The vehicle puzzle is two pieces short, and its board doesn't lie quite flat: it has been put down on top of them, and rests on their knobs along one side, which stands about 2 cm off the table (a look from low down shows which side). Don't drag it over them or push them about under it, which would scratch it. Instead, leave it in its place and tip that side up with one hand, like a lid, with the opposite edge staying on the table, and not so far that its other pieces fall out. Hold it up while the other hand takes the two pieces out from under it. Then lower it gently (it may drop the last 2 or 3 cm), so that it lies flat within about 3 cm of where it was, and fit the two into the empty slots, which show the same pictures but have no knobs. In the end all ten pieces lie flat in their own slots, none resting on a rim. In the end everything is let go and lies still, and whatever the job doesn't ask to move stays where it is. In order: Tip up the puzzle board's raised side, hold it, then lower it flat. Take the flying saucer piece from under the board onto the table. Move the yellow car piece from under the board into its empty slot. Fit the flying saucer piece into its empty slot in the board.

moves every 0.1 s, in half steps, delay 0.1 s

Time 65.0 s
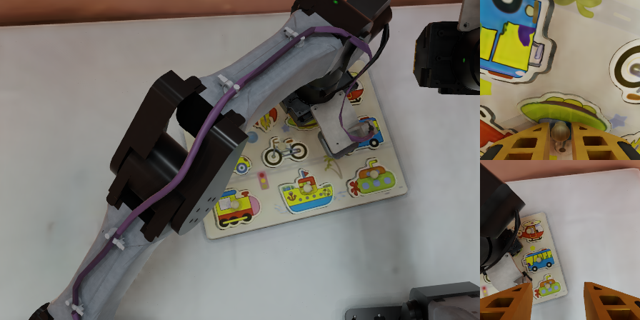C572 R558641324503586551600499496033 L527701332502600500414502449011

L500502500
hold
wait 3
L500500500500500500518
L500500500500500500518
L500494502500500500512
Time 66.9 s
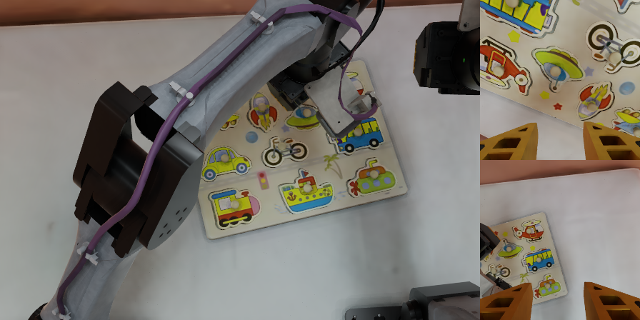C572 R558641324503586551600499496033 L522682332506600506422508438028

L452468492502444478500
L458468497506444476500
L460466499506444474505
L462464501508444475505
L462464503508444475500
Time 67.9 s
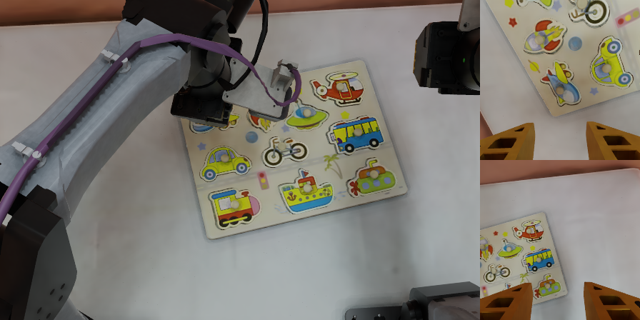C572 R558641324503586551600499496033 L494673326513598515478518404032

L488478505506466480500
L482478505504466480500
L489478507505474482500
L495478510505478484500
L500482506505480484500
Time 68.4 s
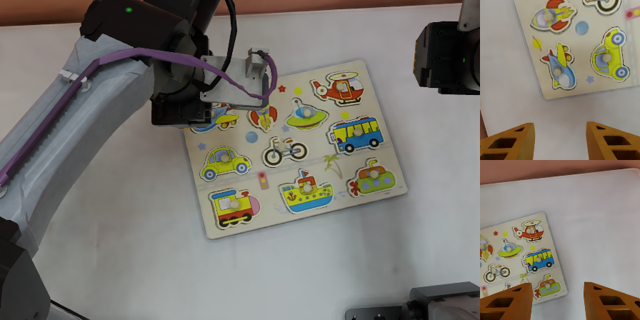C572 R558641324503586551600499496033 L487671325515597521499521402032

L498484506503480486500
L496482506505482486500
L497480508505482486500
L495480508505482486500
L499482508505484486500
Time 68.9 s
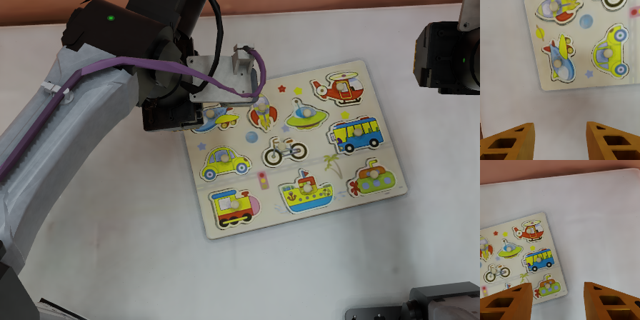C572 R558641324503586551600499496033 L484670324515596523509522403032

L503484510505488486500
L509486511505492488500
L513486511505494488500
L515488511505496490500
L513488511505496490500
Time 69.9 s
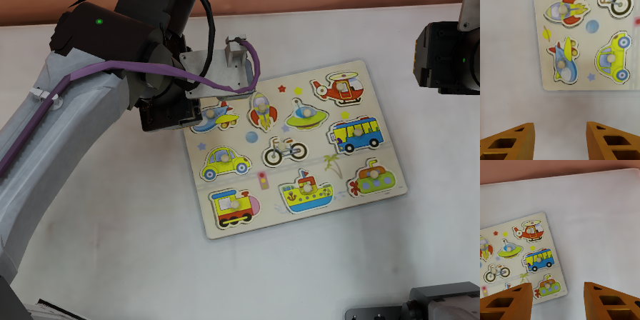C572 R558641324503586551600499496033 L484668324519595525516522404032

L500494504
L500494504
L500496504
L500496504
L502496502
L502496502
L502496502
L500496502
hold
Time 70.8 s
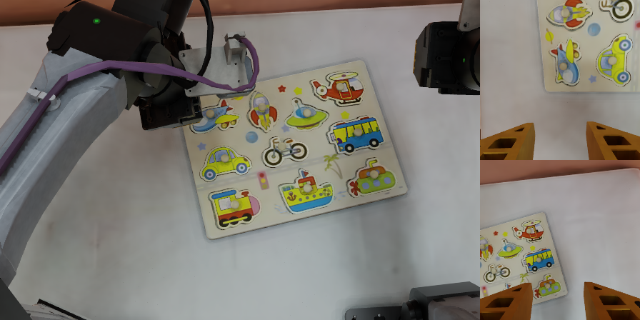C572 R558641324503586551600499496033 L484668325520595526517522404032

hold
hold
hold
hold
hold
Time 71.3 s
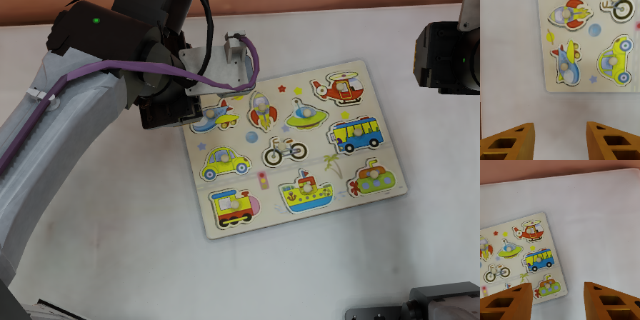C572 R558641324503586551600499496033 L484667325520595526517523404032

hold
hold
hold
hold
hold
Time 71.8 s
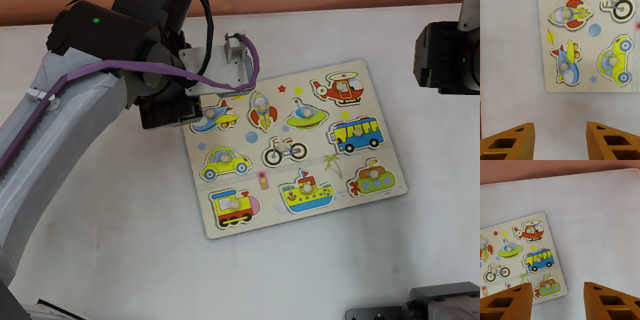C572 R558641324503586551600499496033 L484667325520595526517523404032

hold
hold
hold
hold
hold
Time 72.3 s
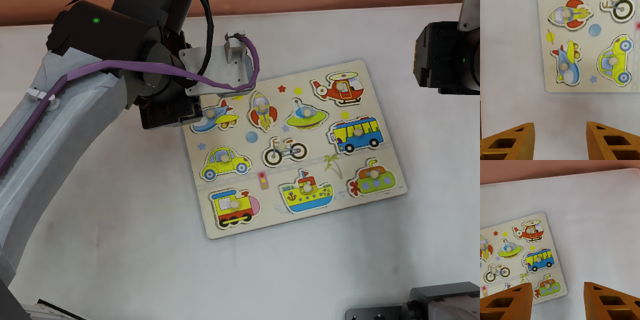C572 R558641324503586551600499496033 L484667325520595526517523404032

done
